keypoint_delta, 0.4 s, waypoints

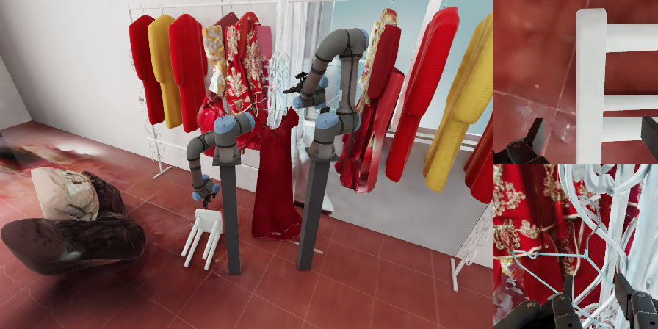R 281 475 1776, -62 36 70, 74 -1 67, 39. L -367 1429 1651, 0 100 4, -17 3 -98, 87. Camera 1756, -1 52 85, 100 2 0

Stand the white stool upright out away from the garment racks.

R500499500503500503497501497 L499540500504500508500500492
